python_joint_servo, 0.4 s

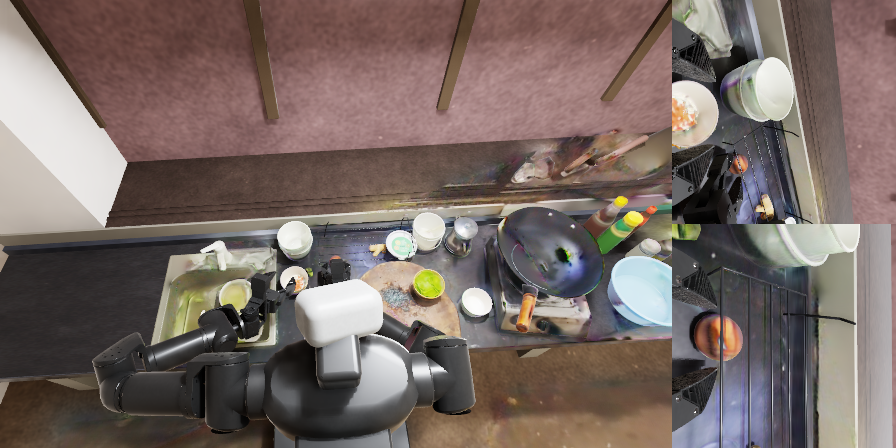R joints -25 -10 56 -73 -46 8 -46, 563 -22 21, 85 0 -52, 0 -100 0, 60. L joints -28 77 -69 -133 67 1 37, 438 168 193, 82 -34 -46, -38 -93 0, 62. Camera -147 8 1353, 56 -3 -83, -7 -100 -1
right.servo_j([-0.439, -0.182, 0.971, -1.273, -0.795, 0.138, -0.800])
right.gripper.move(0.060)
left.servo_j([-0.493, 1.337, -1.196, -2.315, 1.162, 0.016, 0.641])
left.gripper.move(0.062)

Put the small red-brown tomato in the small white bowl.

right.servo_j([-0.491, -0.178, 1.029, -1.208, -0.848, 0.091, -0.794])
right.gripper.move(0.059)
